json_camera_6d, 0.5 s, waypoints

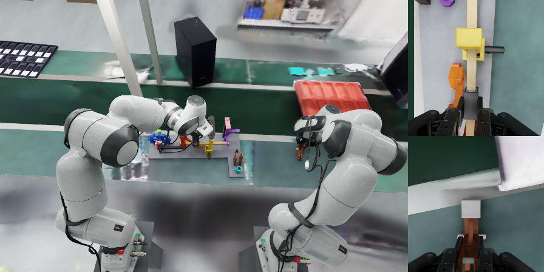R 581 61 1320, -2 52 85, 97 22 -11, 24. L -45 36 1223, -3 52 85, 3 85 -52, 20. Camera 1185, 2 -53 -85
{"right": {"position": [0.581, 0.061, 1.320], "rotation": [0.242, -0.824, 0.512, 0.970, 0.218, -0.109], "gripper": 0.024}, "left": {"position": [-0.045, 0.036, 1.223], "rotation": [0.999, -0.007, 0.043, 0.028, 0.853, -0.522], "gripper": 0.020}}

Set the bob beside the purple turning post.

{"right": {"position": [0.581, 0.061, 1.320], "rotation": [0.242, -0.824, 0.512, 0.970, 0.217, -0.108], "gripper": 0.000}, "left": {"position": [-0.046, 0.037, 1.227], "rotation": [0.998, -0.013, 0.053, 0.039, 0.850, -0.526], "gripper": 0.000}}
